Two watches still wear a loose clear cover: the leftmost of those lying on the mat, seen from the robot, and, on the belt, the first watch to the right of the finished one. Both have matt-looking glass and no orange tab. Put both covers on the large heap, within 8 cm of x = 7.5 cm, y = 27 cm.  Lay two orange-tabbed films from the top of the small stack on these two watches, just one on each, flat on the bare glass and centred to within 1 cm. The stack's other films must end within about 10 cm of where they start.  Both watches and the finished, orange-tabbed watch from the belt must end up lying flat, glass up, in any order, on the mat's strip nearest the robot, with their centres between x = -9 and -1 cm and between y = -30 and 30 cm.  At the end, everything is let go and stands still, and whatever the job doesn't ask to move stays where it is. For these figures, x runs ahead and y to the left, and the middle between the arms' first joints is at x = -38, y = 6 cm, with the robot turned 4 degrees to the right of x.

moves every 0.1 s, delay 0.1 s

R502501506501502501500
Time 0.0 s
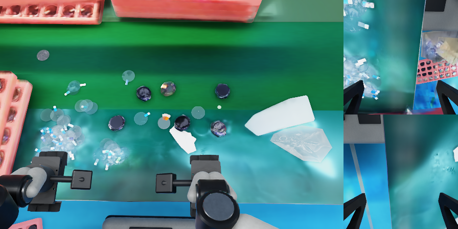C571 R517673260501600499501501600090e571585207 L426674263501600500499500400089e371586211

R503502511501503502500
R505502516502504502500
R504503515501503502500
R501502510e497495504 Le504491502
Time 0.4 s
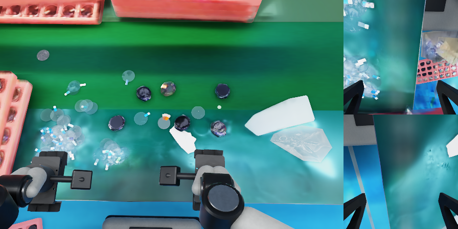C571 R519673264499600500505500600090e571585207 L426674263501600500499500400089e371586211

R501502510502503503500e497494503 Le505489503
R501499513503505503500 L501498504
R504499519504506503500 L501498504
R504502517503506504500
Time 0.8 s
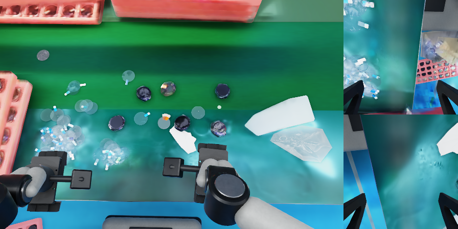C571 R520673269496600502511498599090e570584209 L426674263501600500499500400089e372584211

R504504514502506504500
R503503509502504503500
R503502510502504503479 Le505490503
R503502512502506503479e499500503 Le505489503
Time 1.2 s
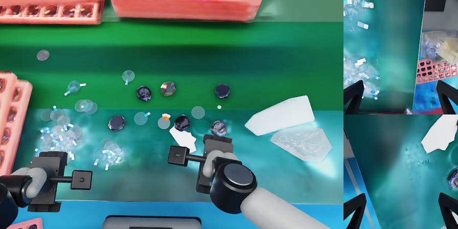C571 R521674274491599506518496598080e570586209 L426675262501600499499499400089e372583212

R506502516503507503489e499501503 L500498503
R503501516503506504500 L500498503
R502501516503505504500
R503503510502504502500
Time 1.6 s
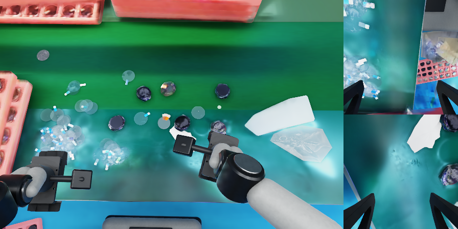C571 R524674279489599510527494596068e570587210 L426674263501600500499500400089e373582212

R502503510502504503500
R501502513502505504500
R505503516503507504500 Le504492502
R503504515502507504500 Le505492503
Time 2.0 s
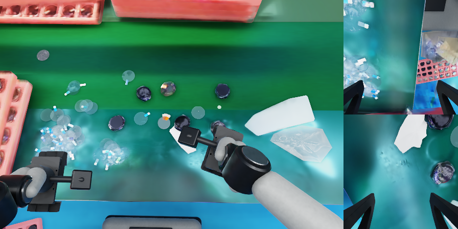C571 R526675284485598514536492593068e571589211 L426675262501600499499499400089e373581212

R503503515503506504500 L500498502
R501502511502504503500 L501498503
R502502510502504503500
R503502513502505503500
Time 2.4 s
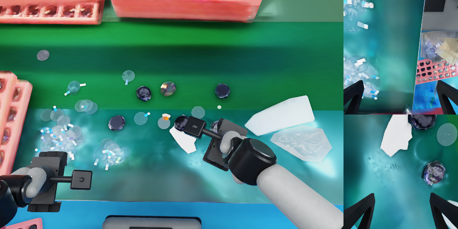C571 R527676288482597517542492590068e571591212 L426674263501600500499500400089e374579212

R504502516503506503500
R503503515503506504500
R503503515503506504500
R503502510502505503500 Le504494502
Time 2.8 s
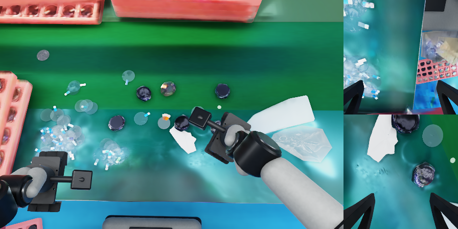C571 R529677294480595522550491586068e570593213 L426674263501600500499500400089e375579213

R502502511502505503500 L503501504e506495506
R502502513502505503500 L505501511
R504503516503506504500 L508501514501501500500
R503503515503506504500 L507502512
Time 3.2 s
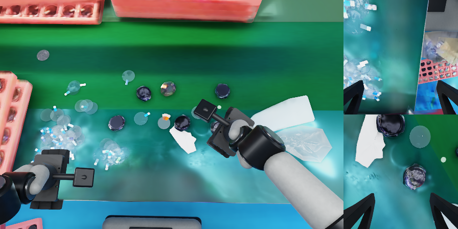C571 R531677299478594526557491582068e570596214 L428675266501600500498500400089e376579216

R504503515503507504500 L508503510499502500500
R502502510502504503500 L505503506
R502501509502503502500 L505504505499501500460
R502502510502504502500 L506503510499501500460
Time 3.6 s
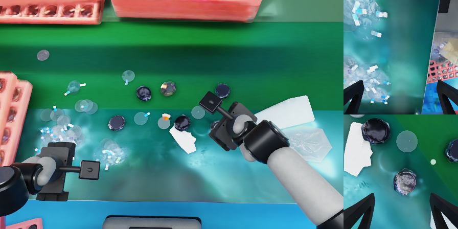C571 R532678302477593529562491578068e570598215 L430675269501600500497500400083e378580219

R503501512502505503500 L508503512499502500460
R502502510502504503500 L509503512499502500469
R502502510502504503500 L509504511499502500485
R502502511502504502500 L508504512
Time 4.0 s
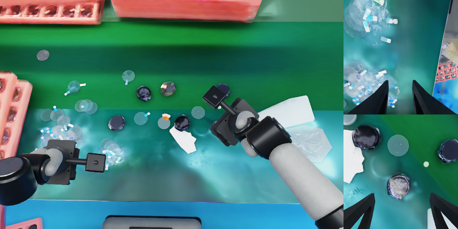C571 R533678307476591533567491573068e569600216 L433677275501600500495500400023e380582223

R503502511502505502500 L508504511499502500500
R502501510502504503500 L508504510
R503502510502504503500 L508503510499502500500
R503502510502505503500 L508504511
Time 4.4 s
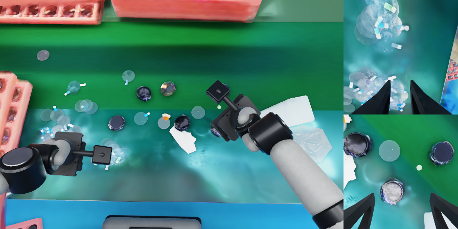C571 R535679310475590536572492569068e569602217 L436678280501600500494500400023e383585227

R503502511502505502500 L508504511499502500500
R502502511502504502500 L508504511
R503502511502504503500 L508503511499502500500
R503501510502505503500 L508503512500503500500
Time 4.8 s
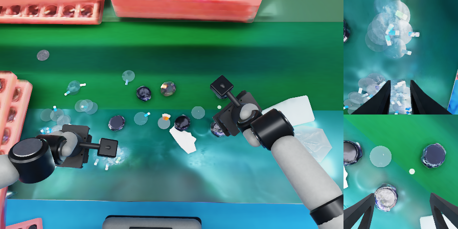C571 R536679314474588540576493565068e568605219 L439679285501600500492500400023e386587231

R503502510502505502500 L509504511
R502502510502504502500 L508504510
R503502510502504503500 L508504510499502500500
R503502510502505503500 L508503511
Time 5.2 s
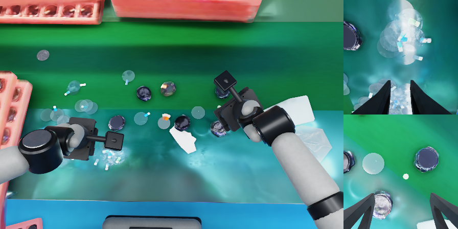C571 R537680318474587543580494560068e567607220 L442680290501600501489501401023e389589234

R503502510502505503500 L508503511499502501500
R502502510502504503500 L509503511
R503502511502504502500 L510504511499502500500
R504501511503505502500 L509504512
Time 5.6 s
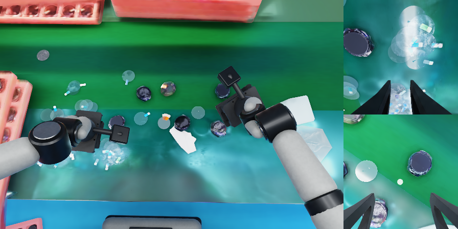C571 R538680321474585546583495556068e566609221 L445681294500600501488501401023e392590237

R503501511503505503500 L508504511499502500500
R503502509502504503500 L508503510
R503504509501504502500 L508504510499503500500
R502504510502505502500 L508505510
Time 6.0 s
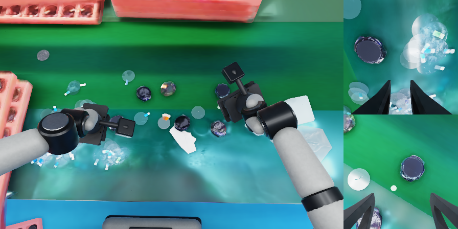C571 R540681325475583549586497550068e564611222 L448682300501600501485501401023e396593240

R503504510502505503500 L508506510
R503505509502504503500 L508505510499502500500
R503505508502504502500 L508505509
R502504508502504502500 L506505508
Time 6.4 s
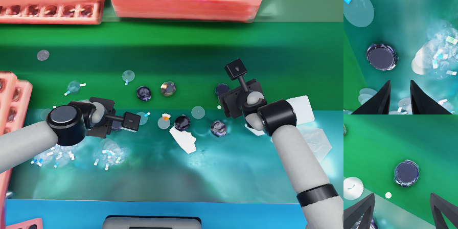C571 R541682328475581552589498546068e563614224 L450684304501600501483501401023e400595242

R502504507502504502500 L506505507499502501500
R503504506502503502500 L506504506
R502503506501503502500 L505503505
R502503506501503502500 L505503505
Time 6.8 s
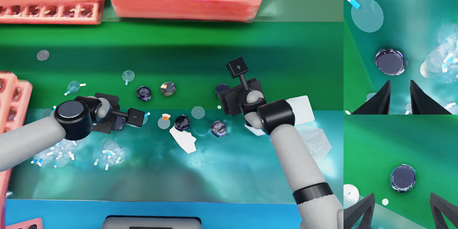C571 R541684331475580555591499541068e561616225 L453685307500600501482501402023e403597244

R501501504 L502502503
R502503503 L502503501
R503504504 L502504501
R502505504 L502505502
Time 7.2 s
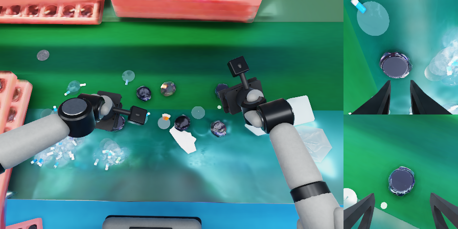C571 R542685332476579556592500540068e560617225 L454686309500600501482501402023e405598245

R502503504 L502505502499501500500
R501503504 L502505502
R501503504 L501505501
R501503504 L502504501
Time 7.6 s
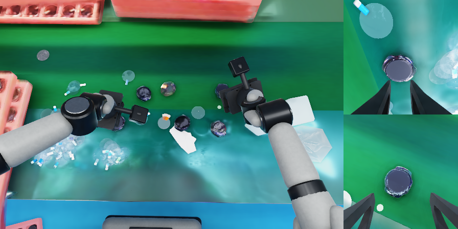C571 R542687333476580556592500539068e559618226 L454688310500600501481501402023e406599245

R501503504 L502504501
R501503504 L502504502
R501503505 L501505501
R500502505 L501504501
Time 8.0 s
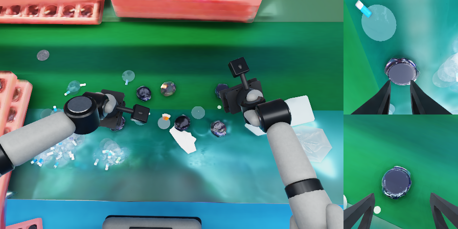C571 R543689334476580556592500539068e558619227 L455689311500600501481501402023e408600246

R500502505 L502504501
R500501504 L502503502
R500500503 L501502500
R500499502
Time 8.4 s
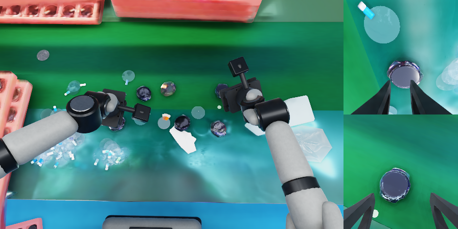C571 R543690335476580556592500539068e557619228 L456690312500600501481501402023e409601246

R501498502
R501498502
R501498502
hold
